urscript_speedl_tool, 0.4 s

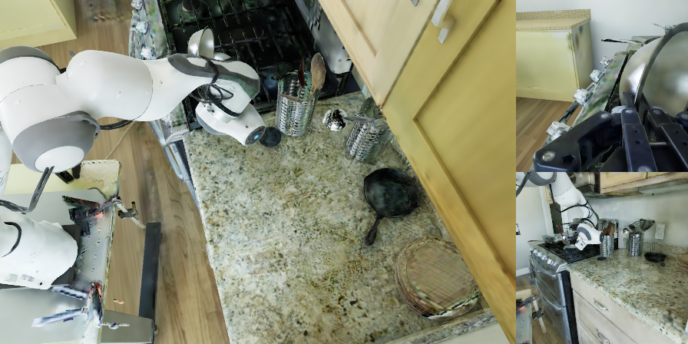R -182 789 763, -53 10 84, 85 7 52, 7. Camera 945, 0 90 44, 100 -1 0

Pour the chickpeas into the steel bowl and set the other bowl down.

speedl(in_tool([0.001, 0.000, 0.000, 0.00, 0.00, 0.00]), a=5)
rq_move(254)
